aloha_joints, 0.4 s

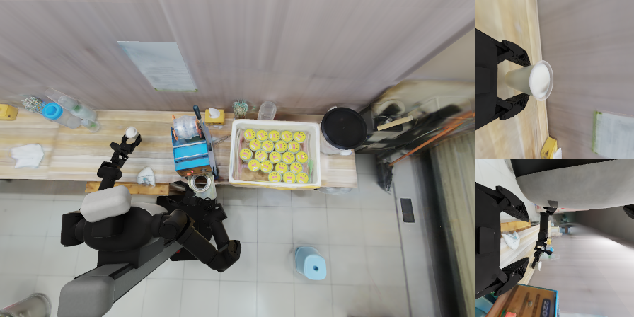R joints 65 -44 -9 -132 -27 -31 42, 179 -100 294, 39 92 0, 92 -39 0, 92. L joints -10 25 -15 -83 25 11 -5, 624 232 112, 92 -26 -30, -28 -96 0, 68. Camera 90 -529 1456, 22 0 -98, -5 -100 -1
[-0.176, 0.441, -0.260, -1.452, 0.432, 0.189, -0.084, 0.74, 1.142, -0.765, -0.163, -2.306, -0.470, -0.537, 0.739, 1.00]

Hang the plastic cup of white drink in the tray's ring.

[-0.175, 0.442, -0.255, -1.458, 0.433, 0.191, -0.081, 0.69, 1.142, -0.765, -0.163, -2.306, -0.470, -0.537, 0.739, 1.00]
